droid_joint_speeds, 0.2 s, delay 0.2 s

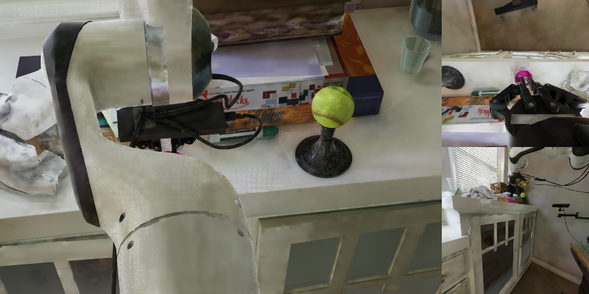R joints -12 29 1 -62 -1 96 0, 701 -149 68, 5 0 -100, 21 98 1, 18. Camera 88 -14 770, 63 -23 -74, -34 -94 0

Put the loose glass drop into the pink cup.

[0.00, 0.00, 0.01, 0.00, -0.01, 0.01, 0.00, 1.00]
